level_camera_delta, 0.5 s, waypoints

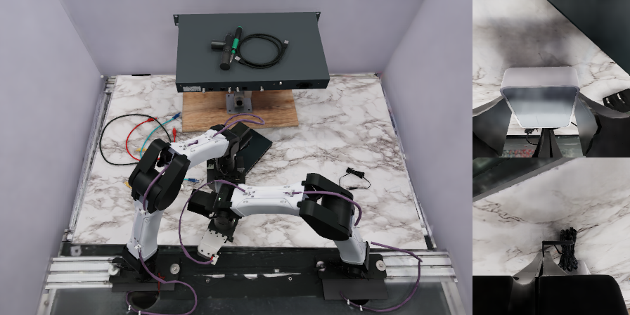R -26 943 297, -8 100 -4, -93 -6 37, 1. L -31 947 415, 0 100 -1, 100 0 5, 70. Camera 965, 0 87 49, 100 0 0

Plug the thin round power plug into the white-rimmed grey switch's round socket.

R507505480506486490499 L498504498500501500489
